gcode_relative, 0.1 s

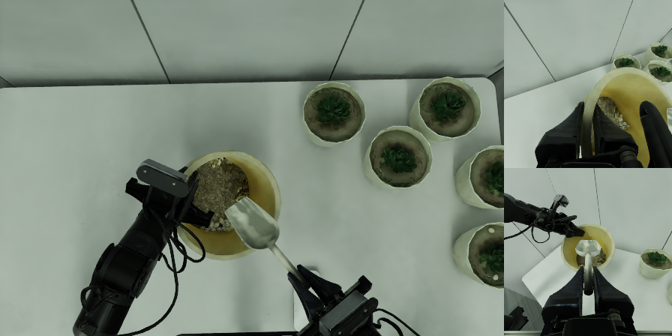R 278 -100 370, 73 57 -37, 52 -82 -22, 11. L 452 65 313, 64 -35 -69, -46 -89 2, 12. Camera 327 -33 1146, 16 -1 -99, -8 -100 0

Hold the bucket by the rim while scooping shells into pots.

T1 G91 G1 X0.7 Y-10.8 Z-2.8 A0.3 B-0.8 C-1.6 S0.0
T2 G91 G1 X1.6 Y1.3 Z-6.5 A-2.6 B2.7 C0.0 S0.0
